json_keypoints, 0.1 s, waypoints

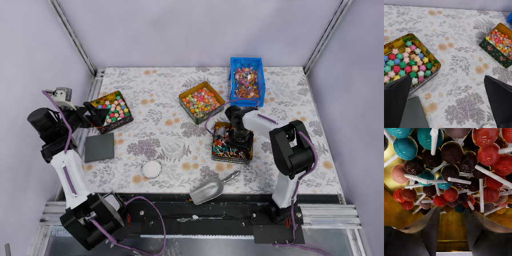R 279 -217 15, -2 -6 -100, 96 -27 0, 32. L 318 377 269, 93 -29 -21, -23 -94 26, 98. Camera -157 3 960, 50 2 -87, 1 -100 -2
{"right": {"points": [281.0, -210.5, 135.0, 253.5, -210.2, 15.3, 303.9, -224.4, 15.2]}, "left": {"points": [205.6, 411.6, 293.9, 304.0, 321.5, 283.9, 331.4, 432.4, 253.4]}}

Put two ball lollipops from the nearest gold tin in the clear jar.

{"right": {"points": [282.1, -210.5, 132.0, 260.6, -212.1, 12.4, 297.9, -222.6, 12.1]}, "left": {"points": [205.6, 410.4, 295.5, 304.4, 320.8, 284.3, 330.9, 432.0, 254.0]}}
